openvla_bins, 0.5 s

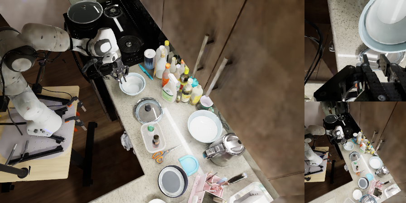R -194 -135 1285, 21 79 57, 87 -42 26, 27. Camera 1185, 2 -47 -88

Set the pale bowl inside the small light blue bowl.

117 121 104 128 128 128 75
